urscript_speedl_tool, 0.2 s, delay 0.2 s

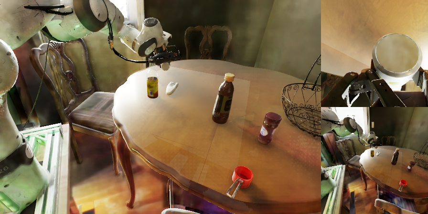R 32 409 1107, 22 80 56, -96 27 0, 54. Camera 483, 1 55 84, 100 -1 0

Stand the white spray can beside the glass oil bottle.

speedl(in_tool([0.003, -0.001, 0.002, 0.00, 0.00, 0.00]), a=5)
rq_move(206)
